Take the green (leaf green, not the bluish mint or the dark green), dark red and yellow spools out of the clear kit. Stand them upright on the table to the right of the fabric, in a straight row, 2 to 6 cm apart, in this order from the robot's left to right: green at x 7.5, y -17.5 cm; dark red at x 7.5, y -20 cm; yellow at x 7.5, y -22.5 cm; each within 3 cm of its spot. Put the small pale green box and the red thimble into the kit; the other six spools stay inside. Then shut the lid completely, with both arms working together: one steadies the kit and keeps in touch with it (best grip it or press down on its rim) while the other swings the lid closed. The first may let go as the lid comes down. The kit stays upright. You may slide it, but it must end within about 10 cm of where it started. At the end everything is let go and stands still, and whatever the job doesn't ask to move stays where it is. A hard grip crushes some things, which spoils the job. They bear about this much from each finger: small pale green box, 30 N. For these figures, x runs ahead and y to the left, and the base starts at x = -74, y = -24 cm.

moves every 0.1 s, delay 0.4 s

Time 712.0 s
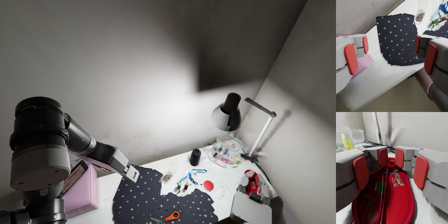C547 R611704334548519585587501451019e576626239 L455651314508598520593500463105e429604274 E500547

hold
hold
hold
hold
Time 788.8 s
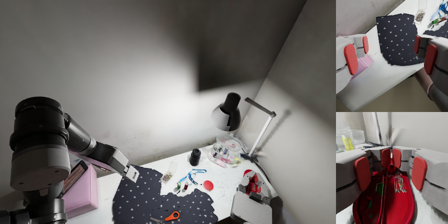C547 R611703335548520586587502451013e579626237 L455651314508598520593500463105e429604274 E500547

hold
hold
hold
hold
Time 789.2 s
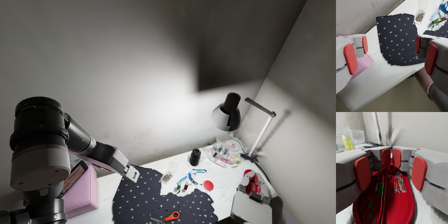C547 R611703335548520586587502451013e579626237 L455651314508598520593500463105e429604274 E500547

hold
hold
hold
hold
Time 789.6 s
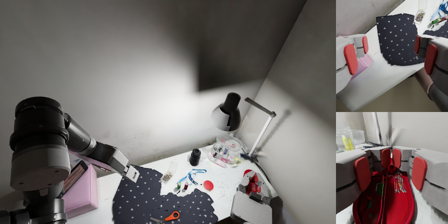C547 R611703335548520586587502451013e579626237 L455651314508598520593500463104e429604274 E500547

hold
hold
hold
hold
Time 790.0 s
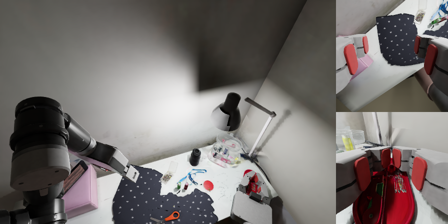C547 R611703335548520586587502451013e579626237 L455651314508598520593500463105e429604274 E500547

hold
hold
hold
hold
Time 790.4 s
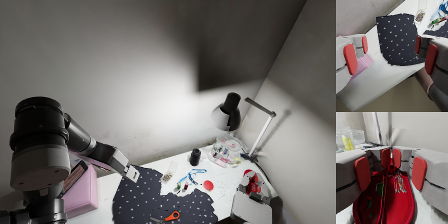C547 R611703335548520586587502451013e579626237 L455651314508598520593500463105e429604274 E500547

hold
hold
hold
hold
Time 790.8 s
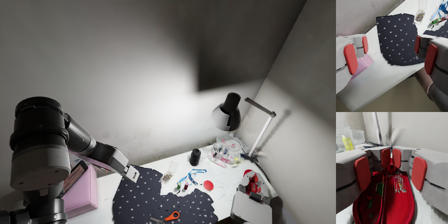C547 R611703335548520586587502451013e579626237 L455651314508598520593500463104e429604274 E500547

hold
hold
hold
hold
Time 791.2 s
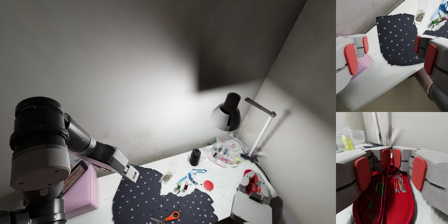C547 R611703335548520586587502451013e579626237 L455651314508598520593500463105e429604274 E500547

hold
R500498500500500500517
R500496500500500500517
R500495500500500500505
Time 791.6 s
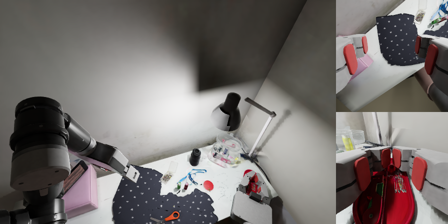C547 R611703335548520586587502451013e579626237 L455651314508598520593500463106e429604274 E500547

R499494500
R498494498e496499479
R499493496e497499485
R499495496
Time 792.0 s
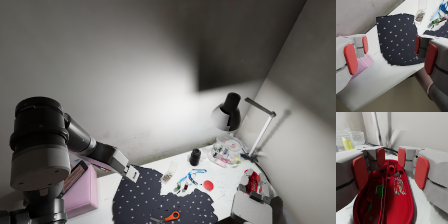C547 R611702335548519586587502451030e579626234 L455651314508598520593500463104e429604274 E500547

R499496497
R499499498
hold
hold
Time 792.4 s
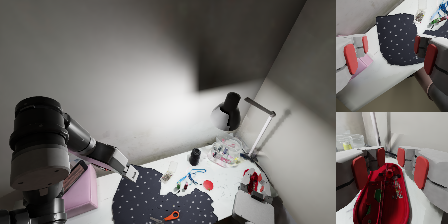C547 R611699334548519586587501451030e578626225 L455651314508598520593500463105e429604274 E500547

hold
hold
hold
hold
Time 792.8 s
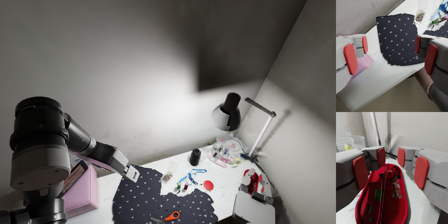C547 R611698333548519586587501451030e578625223 L455651314508598520593500463106e429604274 E500547

hold
hold
hold
hold
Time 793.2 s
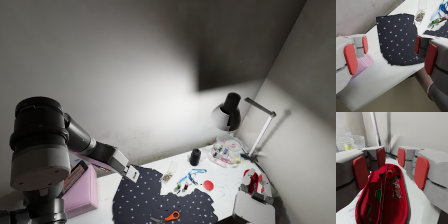C547 R611698333548519586587501451030e578625223 L455651314508598520593500463105e429604274 E500547

hold
hold
hold
hold
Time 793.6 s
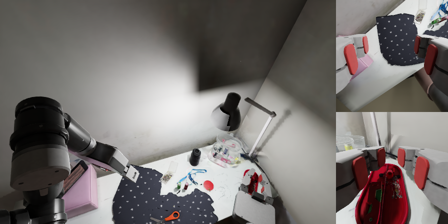C547 R611698333548519586587501451030e578625223 L455651314508598520593500463105e429604274 E500547

hold
hold
hold
hold
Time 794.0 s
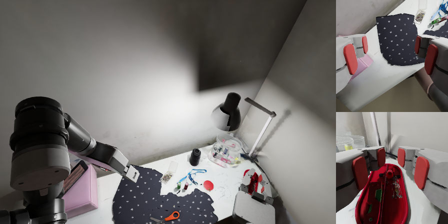C547 R611698333548519586587501451030e578625223 L455651314508598520593500463106e429604274 E500547

hold
hold
hold
hold
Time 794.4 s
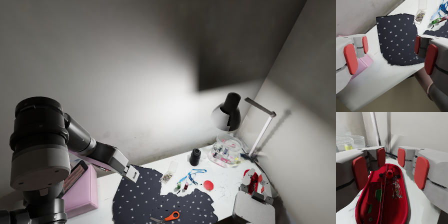C547 R611698333548519586587501451030e578625223 L455651314508598520593500463104e429604274 E500547

hold
hold
hold
hold
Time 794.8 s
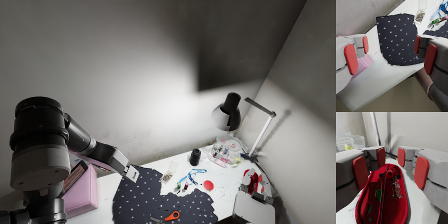C547 R611698333548519586587501451030e578625223 L455651314508598520593500463105e429604274 E500547

hold
hold
hold
hold
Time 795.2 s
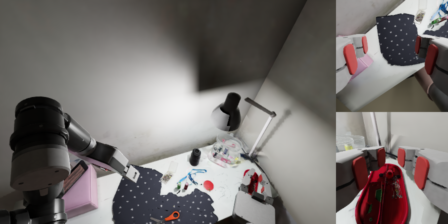C547 R611698333548519586587501451030e578625223 L455651314508598520593500463105e429604274 E500547

hold
hold
hold
hold
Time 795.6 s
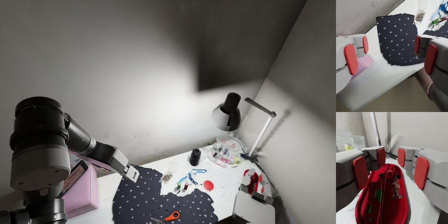C547 R611698333548519586587501451030e578625223 L455651314508598520593500463104e429604274 E500547

hold
hold
hold
hold
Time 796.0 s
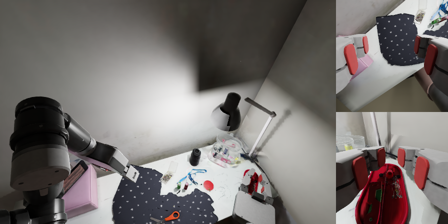C547 R611698333548519586587501451030e578625223 L455651314508598520593500463105e429604274 E500547

hold
hold
hold
hold
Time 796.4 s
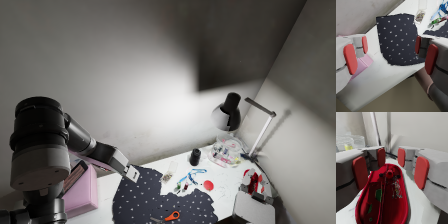C547 R611698333548519586587501451030e578625223 L455651314508598520593500463105e429604274 E500547

hold
hold
hold
hold
